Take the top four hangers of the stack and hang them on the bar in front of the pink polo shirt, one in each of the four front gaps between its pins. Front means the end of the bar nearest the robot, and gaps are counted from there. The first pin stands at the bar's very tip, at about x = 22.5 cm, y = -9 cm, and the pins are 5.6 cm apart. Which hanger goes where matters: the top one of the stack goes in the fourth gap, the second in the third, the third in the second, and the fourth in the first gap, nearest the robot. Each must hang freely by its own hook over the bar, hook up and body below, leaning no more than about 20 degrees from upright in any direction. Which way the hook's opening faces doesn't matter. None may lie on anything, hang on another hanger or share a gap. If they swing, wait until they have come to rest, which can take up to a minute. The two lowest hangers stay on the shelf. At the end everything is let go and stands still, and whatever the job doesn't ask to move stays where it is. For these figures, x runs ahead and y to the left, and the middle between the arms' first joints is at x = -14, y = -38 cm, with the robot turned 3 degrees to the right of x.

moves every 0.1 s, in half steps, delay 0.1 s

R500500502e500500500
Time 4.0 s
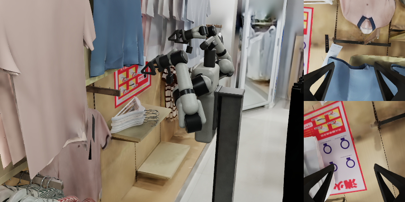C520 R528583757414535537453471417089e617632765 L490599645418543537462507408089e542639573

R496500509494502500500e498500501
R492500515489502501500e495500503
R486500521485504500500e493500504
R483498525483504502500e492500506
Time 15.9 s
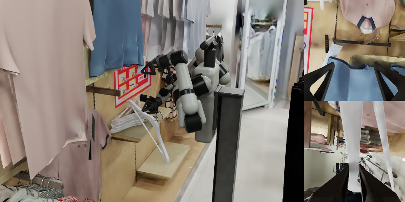C520 R484675688430523432501595531021e577625771 L490599645418543537462507408089e542639573

R483484428458540502490
R487480427459538500490
R486470426458538502490
R486466426459538500490
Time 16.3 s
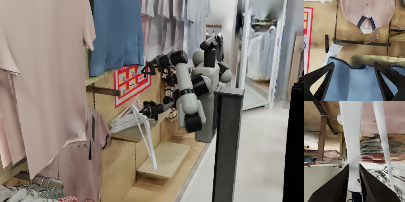C520 R480673676412504452503600503021e574648763 L490599645418543537462507408089e542639573

R483464428459538498490
R481460429459538498490
R482456432460538496490
R485452436462534497490
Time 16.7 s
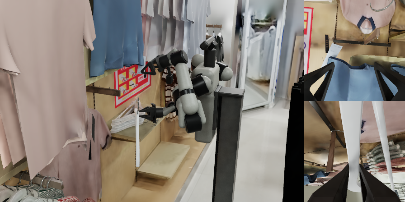C520 R477667664402496479502597475021e569668742 L490599645418543537462507408089e542639573

R487452443466530498490
R490462458476522498490
R494466467482518500490
R496478484489510501490
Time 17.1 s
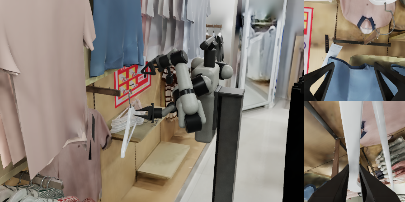C520 R475661654400499499499590456021e566678720 L490599645418543537462507408089e542639573

R498484493495504503490
R500494500
R500492498
R499492498
R499492498
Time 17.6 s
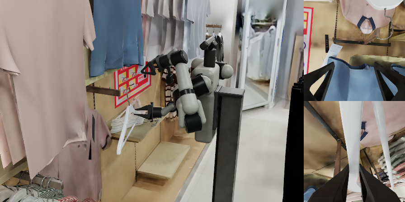C520 R474659653400499502498589454021e565679716 L490599645418543537462507408089e542639573

R500494500
hold
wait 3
R484502500500504500490
R467502500500508500490
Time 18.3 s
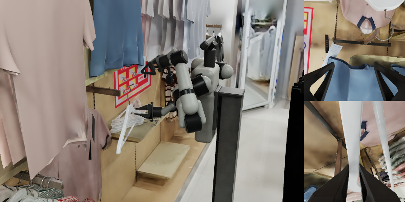C520 R474659653400498503497589454021e564678715 L490599645418543537462507408089e542639573

R445502513498514500490
R434500525498516500490
R429502528498516500490
R430500524498514500490e479496462
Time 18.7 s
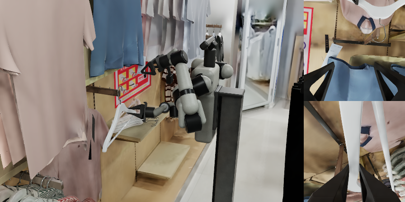C520 R463659657401497513491589455021e560678710 L490599645418543537462507408089e542639573

R426500525496508499490
R423500528
R418504529
R419504527
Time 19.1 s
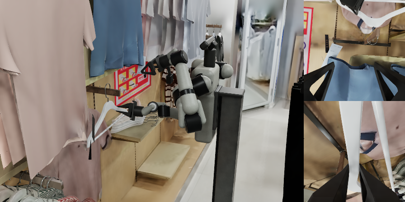C520 R448658663402496519487588454021e555676705 L490599645418543537462507408089e542639573

R419500527
R419500525
R417498527
R418498525
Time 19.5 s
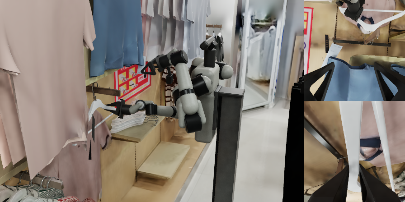C520 R432659669402497519488588454021e548672705 L490599645418543537462507408089e542639573

R441502520
R464504514
R483518504
R488526505
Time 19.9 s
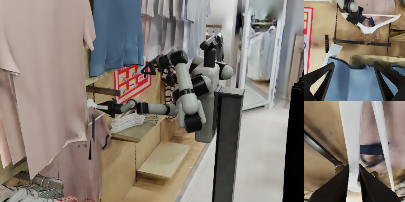C520 R422660672402497518489588454021e542668704 L490599645418543537462507408089e542639573

R494526507e509508490
R499522504e509510488
R502516500
R500512500
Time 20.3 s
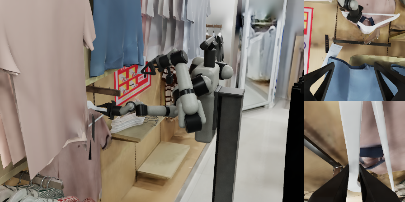C520 R421663673402496518488588454021e543669703 L490599645418543537462507408089e542639573

R498508501
R498506501
R500506502
R500506502
R500506502
R500506502
R500504502
R500504502
R500504502
R500504502
R500504500
R500504500
R500504500
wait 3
R500502500500500500531
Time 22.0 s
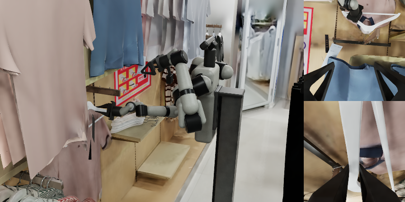C520 R420663673402496518488588454021e543669702 L490599645418543537462507408089e542639573

R500502500502500500531
R500502500502500500528
R502496500500500500508
R502496499
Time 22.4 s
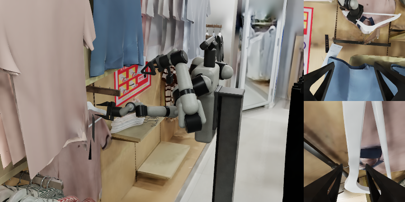C520 R420664673402497518489588454051e543669703 L490599645418543537462507408089e542639573

hold
hold
R514496495
R530496489
R553504485507494504500
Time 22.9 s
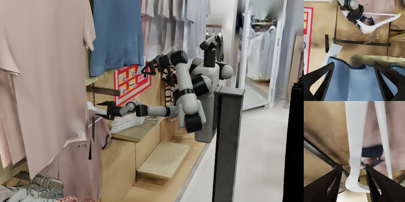C520 R422662672402496518488588454051e544670703 L490599645418543537462507408089e542639573

R568524490516486502500
R571536505530476503500
R566536515540468506500
R554532524544466507500
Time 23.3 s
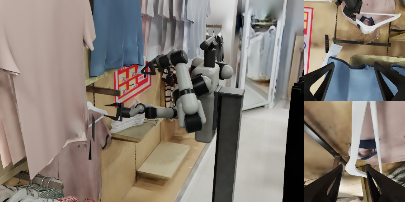C520 R434665670400491505490592463051e552674713 L490599645418543537462507408089e542639573

R543528527544466507500
R534524529546466507500
R531522534548468506500
R525520539548468506500
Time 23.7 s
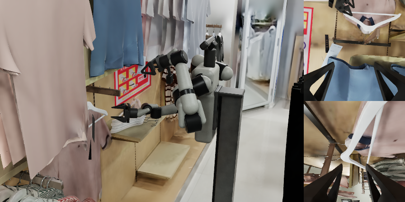C520 R442669674403488477490599489051e558670735 L490599645418543537462507408089e542639573

R522516543546468505500
R516514549546470505500
R514508551548470508500
R514506551546468505500
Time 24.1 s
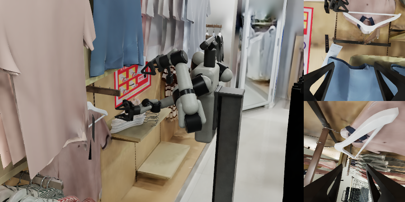C520 R447672680412497452487598517051e560658751 L490599645418543537462507408089e542639573

R514506553546470505500e501430552
R510508560547472503538e501430544
R512510559545470501538
R511508563548470500524
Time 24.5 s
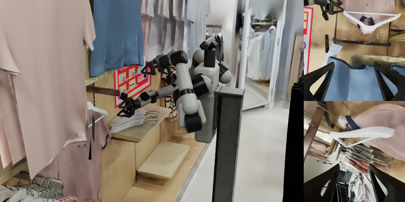C520 R450673688426513434478588542074e559644761 L490599645418543537462507408089e542639573

R510506568547472501505
R510506568546472499500
R509510570546472497500
R507508572547472495500
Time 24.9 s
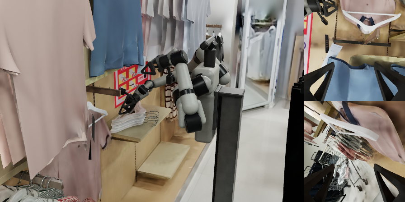C520 R453676700441536428467571562088e557630765 L490599645418543537462507408089e542639573

R507508572547474495500
R505506571545474493500
R509508564546472491500
R508506558544474488500
